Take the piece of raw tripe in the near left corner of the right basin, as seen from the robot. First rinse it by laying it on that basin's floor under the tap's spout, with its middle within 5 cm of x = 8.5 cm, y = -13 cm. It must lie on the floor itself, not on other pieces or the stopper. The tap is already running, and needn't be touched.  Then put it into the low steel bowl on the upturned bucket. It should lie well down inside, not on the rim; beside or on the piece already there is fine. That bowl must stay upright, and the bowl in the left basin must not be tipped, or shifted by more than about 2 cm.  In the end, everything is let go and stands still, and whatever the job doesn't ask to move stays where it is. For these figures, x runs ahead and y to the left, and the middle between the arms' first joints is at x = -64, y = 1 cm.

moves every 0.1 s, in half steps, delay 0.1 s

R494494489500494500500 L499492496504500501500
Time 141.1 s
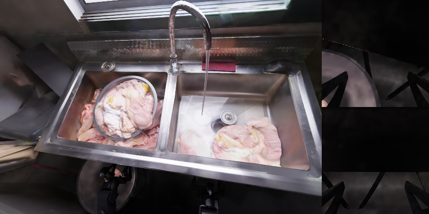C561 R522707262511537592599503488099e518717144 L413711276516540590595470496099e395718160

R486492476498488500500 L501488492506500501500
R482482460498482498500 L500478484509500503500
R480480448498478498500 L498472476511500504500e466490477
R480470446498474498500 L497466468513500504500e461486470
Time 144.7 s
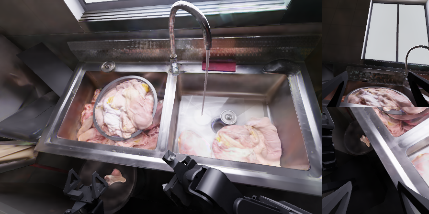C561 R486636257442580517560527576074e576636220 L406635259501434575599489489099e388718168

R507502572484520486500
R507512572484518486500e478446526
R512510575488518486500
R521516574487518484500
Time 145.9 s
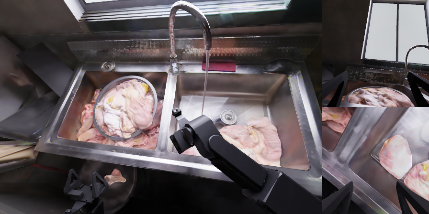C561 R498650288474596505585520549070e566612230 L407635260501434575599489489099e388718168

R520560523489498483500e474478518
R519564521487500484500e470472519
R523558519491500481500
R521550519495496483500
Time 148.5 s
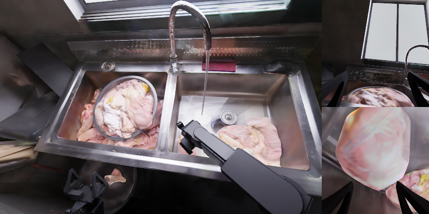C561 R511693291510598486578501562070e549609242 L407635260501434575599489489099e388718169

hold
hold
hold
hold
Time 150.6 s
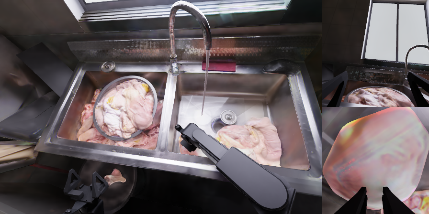C561 R510704294511599490572499570018e547616245 L407635260501434575599489489099e388718169

R499506496498502500485
R499506496498502500485
R499506496498500500485
R502506498
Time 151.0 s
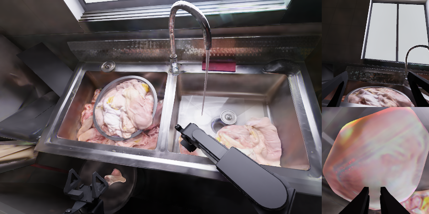C561 R510704294511599490572499569015e547617245 L407635260501434575599489489099e388718169

R500506498
R500504498
R500504498
R500504498
R500504498
R502504498
R502504498
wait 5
R500474502500502500490
R501444508
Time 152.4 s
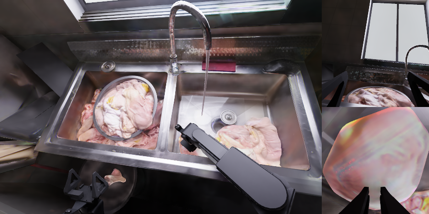C561 R510704294511599489572500569015e547617245 L407635260501434575599489489099e388718169

R501428532502510500490
R505418562506518499490
R506412592512524500490
R498414604514524500490
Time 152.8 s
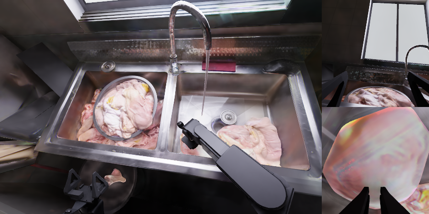C561 R512700297510598483578503562015e546616246 L407635260501434575599489489099e388718169

R497432571512516500490
R501440571512518502490
R502440577512522502490e454476515
R503446570514518502490e457474513
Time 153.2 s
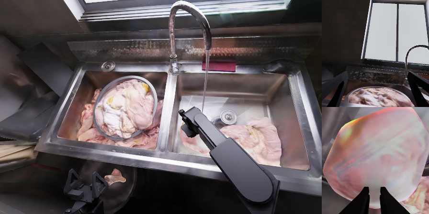C561 R512694308506599484586503551015e539616249 L407635260501434575599489489099e388718169

R500452567516516502490
R506446576519522503490
R508448568516518502490
R500458565519518505490
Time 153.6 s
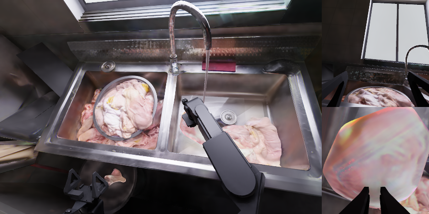C561 R513691320504600491592500540015e532616252 L407635260501434575599489489099e388718169

R497464571524522509490
R498466579532524509490
R500464577534522509490
R502466564536518509490
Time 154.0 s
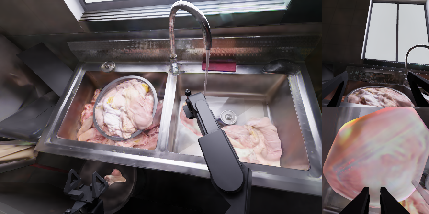C561 R513690332498600506596500527015e527619254 L407635260501434575599489489099e388718169

R501474559538518508490
R495498535529508506490
R495520519521502505490
R497530507510500502490
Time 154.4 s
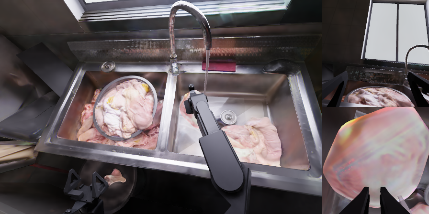C561 R514691342496596529599500516015e527621254 L407635260501434575599489489099e388718169

R496528501
R494524501
R494510503
R498514502e502516500
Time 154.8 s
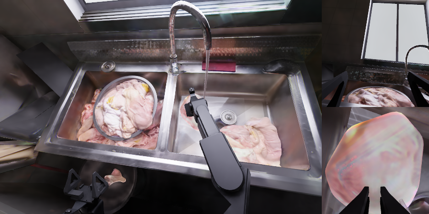C561 R514698342495595531599500515015e528625254 L407635260501434575599489489099e388718169

R498518500e502518500
R498524500
R498526498
R500532498
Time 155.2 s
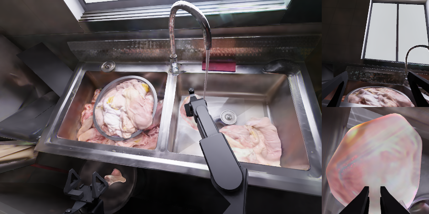C561 R514699342495595532599500516015e528627254 L407635260501434575599489489099e388718169

R499534496
R499538496
R499536492
R499534492
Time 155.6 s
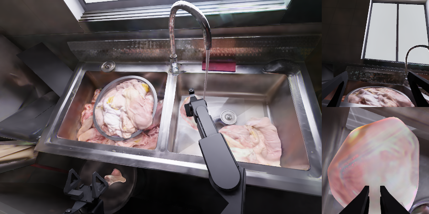C561 R514701343495594533599500516015e527628255 L407635260501434575599489489099e388718169

R497512492
R500500500500500500490
hold
hold
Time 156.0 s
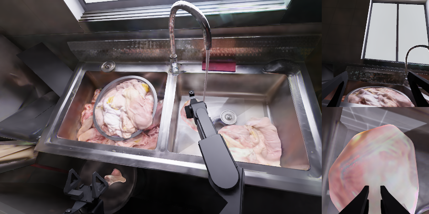C561 R514704342495594532599500515015e527630255 L407635260501434575599489489099e388718169

hold
R500500500500500498540
R500500500500500500540
R500500500500500500539
R508500499500500498519
R512500498500502498505
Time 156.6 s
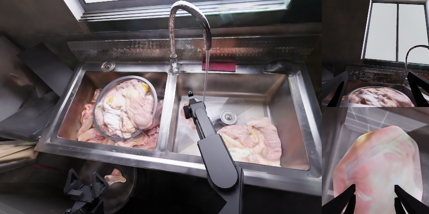C561 R512704343494594533599501516056e526630255 L407635260501434575599490489099e388718169

R510500498
R508500499
R506500499
R504480497
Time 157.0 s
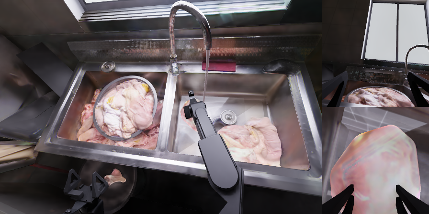C561 R513705342495594533599500515058e527630254 L407635260501434575599490489099e388718169

R501458496
R505438481
R502424471506498501500
R485430484509492503500
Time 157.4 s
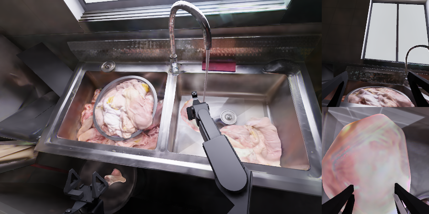C561 R518702338498595530599499511058e532628253 L407635260501434575599490489099e388718169

R470450501507490503500
R467472509504494501500
R469474509504494501500
R469474511506494501500
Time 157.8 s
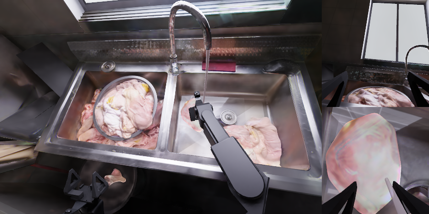C561 R520698336497595531599499512058e539623250 L407635260501434575599490489099e388718169

R471474510506494501500
R475474510504496501500
R487478508
R495488505
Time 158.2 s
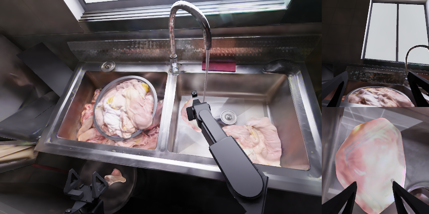C561 R516696337496594533599499514058e538622250 L407635260501434575599490489099e388718169

R498496502
hold
hold
R498516500
R498528500502500500500
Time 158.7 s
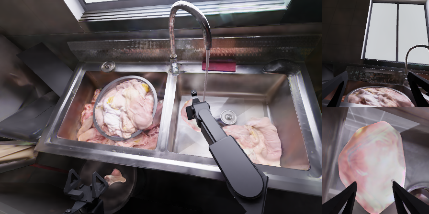C561 R516695337495594534599500514058e538622251 L407635260501434575599490489099e388718169

R498536498
R499546492
R498548490
R503542493
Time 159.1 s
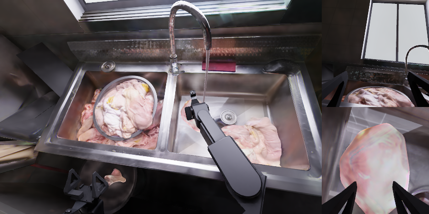C561 R514697338494593535599500515058e537623251 L407635260501434575599490489099e388718169

R507536495500502500500
R508534497
R509538491
R509536491
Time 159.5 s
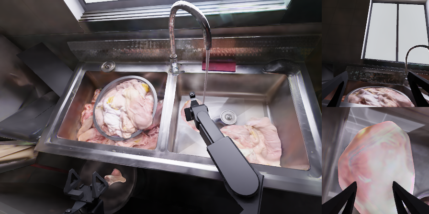C561 R514700338494593537599501515058e537625251 L407635260501434575599490489099e388718169

R511530492
R509524495
R511522494
R511522494
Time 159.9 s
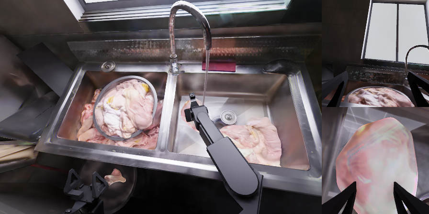C561 R514701338494593536599501515058e537626251 L407635260501434575599490489099e388718169

R511522494
R509522495
R507518495
R506510497
R504502499
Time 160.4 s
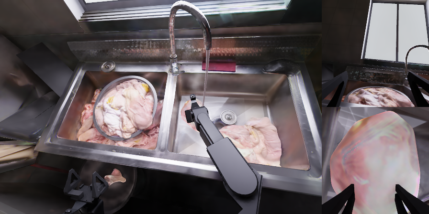C561 R514704337494593535599501514058e537627251 L407635260501434575599490489099e388718169

hold
hold
R502502500500500498460
R502502500500500498460
R500502500498500500460
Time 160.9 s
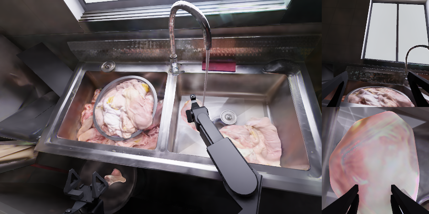C561 R515704337495593535599500514035e537627251 L407635260501434575599490489099e388718169

R500502500498500500475
R500500500500500500486
R498502500500500500486
R498502500500500500486
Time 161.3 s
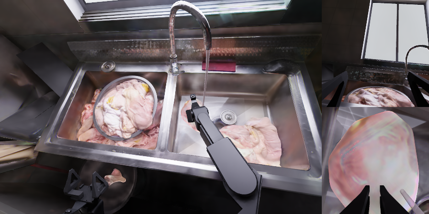C561 R515704337495593535599500514014e537627251 L407635260501434575599490489099e388718169

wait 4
R500484498
R500468498
R504436497
R505408495
R509380493503498508490
R513362490504498512490
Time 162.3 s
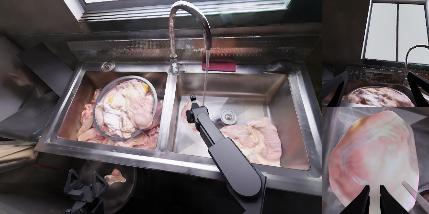C561 R515700333495595530599500514014e539624250 L407635260501434575599490489099e388718169

R511360478505498517490e572440455
R505366465503498522490e577450448
R495372452502494524490
R492368447502492524490
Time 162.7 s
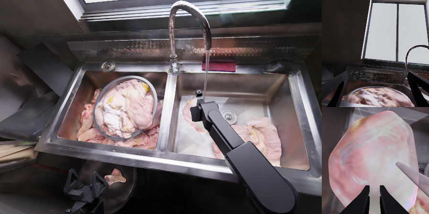C561 R518682326485595526598512513014e551616243 L407635260501434575599490489099e388718169

R485362444504488526490
R485364440504488526490
R479372432506486523490
R471378428507482521490e557482439
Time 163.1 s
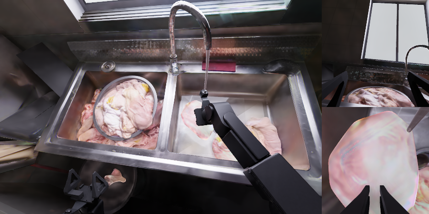C561 R516665314468593520594529517014e562610233 L407635260501434575599490489099e388718169

R460382421507478521490e552490443
R449390421510476523490
R456416422506478515490
R463418433512480510490
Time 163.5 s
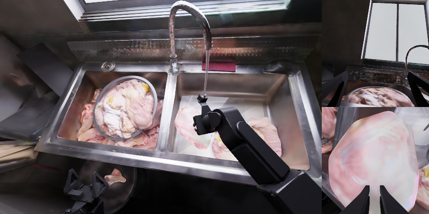C561 R509651299453587514587542527014e570609224 L407635260501434575599490489099e388718169

R465418441514480510490e525498468
R464424437514480510490e524506470
R462436435512478512490
R465456432507480509490
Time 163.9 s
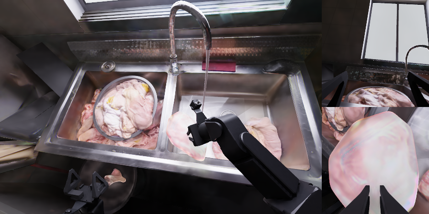C561 R502641288446584511580546539014e574609219 L407635260501434575599490489099e388718169

R468462434509480507490
R465458430511478508490
R467460432513478508490e518520483
R467464432515478508490e516526485
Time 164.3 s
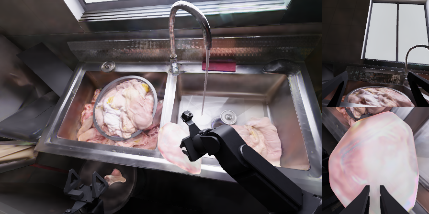C561 R495637276441581505572549550014e576610217 L407635260501434575599490489099e388718169

R465470429513476508490
R471474432511478506490
R471474432515478506490
R471478430517478507490e512524488
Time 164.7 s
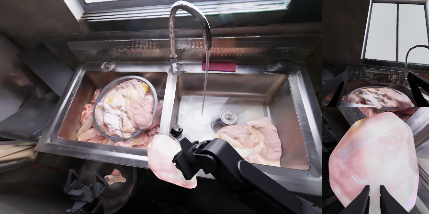C561 R488634264437578501561549562014e578614215 L407635260501434575599490489099e388718169

R474482433515480506490e509528493
R471490432513478508490
R471492430517476507490
R479492441515480506490
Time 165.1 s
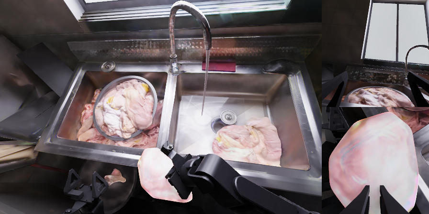C561 R482633253434575497550547573014e579618215 L407635260501434575599490489099e388718169

R480502438515480504490e506526497
R474506437517478507490e502536502
R478506447513480506490
R476514447513480506490
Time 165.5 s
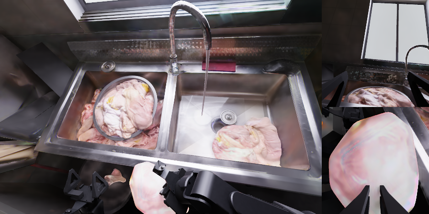C561 R478636242432573493538544581014e580623215 L407635260501434575599490489099e388718169

R472520448518480509490
R481518456511484504490
R481530458509484503490e495536509
R474540465511484506490e492548513
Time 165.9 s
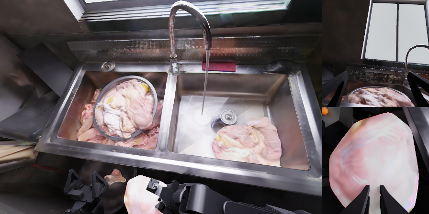C561 R474641235430571491528539588014e580628216 L407635260501434575599490489099e388718169

R479532467505486507490
R481536467507486505490
R477542479511490506490
R480544477503490504490
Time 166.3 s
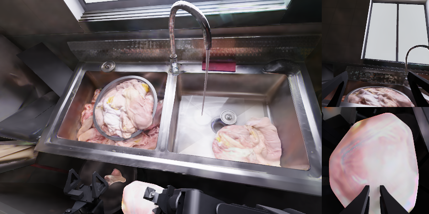C561 R470649232428568490521536591014e578636217 L407635260501434575599490489099e388718169

R478544473503488504490
R475546484509492507490
R477546481503494504490
R477548481501494504490
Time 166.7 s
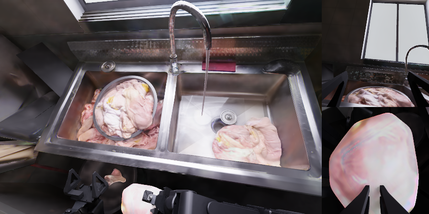C561 R465660230427567488516535592014e576644219 L407635260501434575599490489099e388718169

R470548490507494505490
R474548488501494504490e479552507
R471548494501496504490e475554508
R467548509507500505490
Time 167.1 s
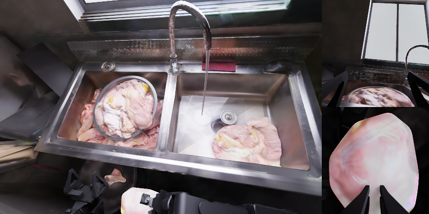C561 R460671228426566486513534593014e572653221 L407635260501434575599490489099e388718169

R469546509
R467546507503500504490
R462548516507502505490
R462546514503502504490
